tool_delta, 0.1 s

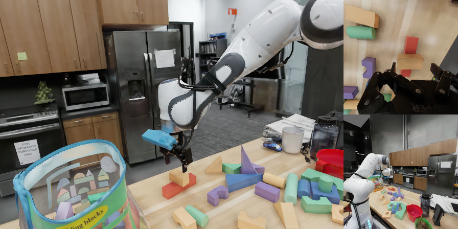R -13 430 715, 0 100 3, -71 -2 71, 89. Camera 531, -2 28 96, 100 7 0

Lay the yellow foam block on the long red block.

R501487462502502500501
